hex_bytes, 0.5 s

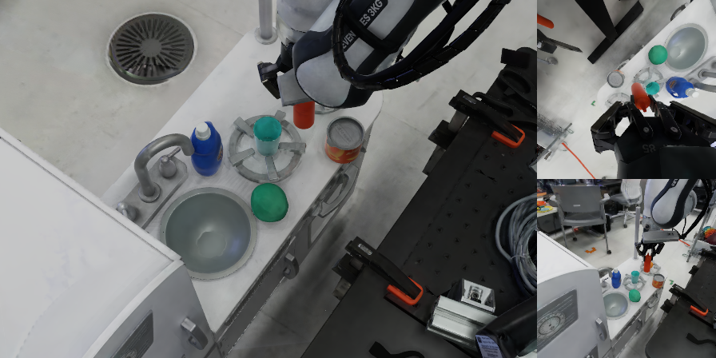R 55 894 535, 1 100 0, -97 1 -23, 35. Camera 1077, 0 92 40, 100 0 0

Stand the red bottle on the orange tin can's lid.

8425E391F7F57FE8F3FFF
